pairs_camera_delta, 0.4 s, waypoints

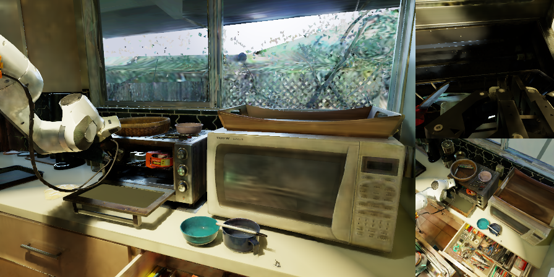R -368 89 1048, 15 62 77, -93 -18 33, 14. Camera 436, -1 -98 -19

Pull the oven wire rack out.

position x=+6 y=+6 z=+8 rotation rx=+0.5 ry=+0.2 rz=-0.7 grip=-1
